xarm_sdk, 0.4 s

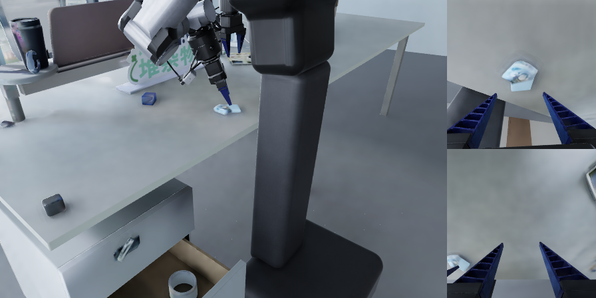R 366 -270 371, 0 -1 -100, 5 -100 1, 71. L 184 -15 307, -24 -23 -94, 69 -72 0, 92. Camera -506 823 754, 55 -66 -51, -76 -65 0
right.set_servo_cartesian([366.1, -269.5, 371.4, 179.7, -0.2, 2.9])
right.set_gripper_position(585)
left.set_servo_cartesian([183.9, -15.1, 307.0, 180.0, 19.7, 43.9])
left.set_gripper_position(754)

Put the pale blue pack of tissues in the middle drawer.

right.set_servo_cartesian([365.9, -269.5, 371.4, 179.6, -0.2, 2.9])
right.set_gripper_position(588)
left.set_servo_cartesian([183.5, -15.2, 285.0, 180.0, 19.4, 43.9])
left.set_gripper_position(778)
